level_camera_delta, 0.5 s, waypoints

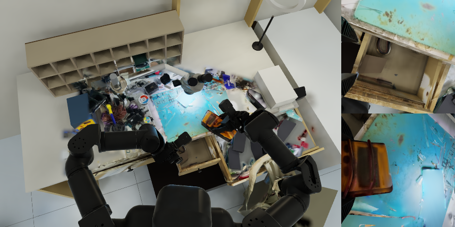R 251 1167 466, -46 84 28, 64 9 76, 85. L 48 1200 308, 26 94 20, 57 1 -82, 51. Camera 1222, 1 91 41, 100 -2 0

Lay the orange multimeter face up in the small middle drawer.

R457471391478532478459 L403418472521467478501
